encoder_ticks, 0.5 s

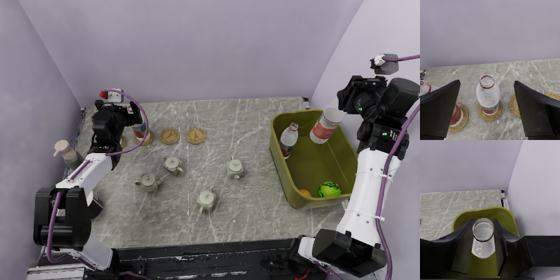R joints -29 77 96 -32 -24 -5, 371 -431 442, 98 -7 -21, -7 -100 0, 29. L joints -5 95 63 29 0 1, 524 265 264, 100 -8 -5, -8 -100 -1, 84. Camera -124 -5 955, 57 -4 -82, -6 -100 0
1718,2921,3141,1679,1776,1996,29,1996,3133,2761,2382,2045,2057,84

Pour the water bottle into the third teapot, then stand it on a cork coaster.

1840,2871,3150,1607,1759,1987,24,1996,3133,2761,2382,2045,2057,85
